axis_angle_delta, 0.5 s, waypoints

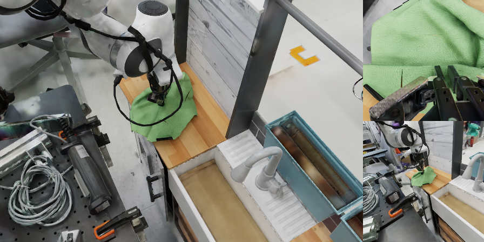R 551 220 157, 0 -1 -100, 69 72 -1, 13. Camera 347 -367 985, 23 50 -84, 91 -42 0

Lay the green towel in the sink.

position: -0.2 0.1 0.1; rotation: 0.62 0.22 0.76 0.8; gripper: 0.0
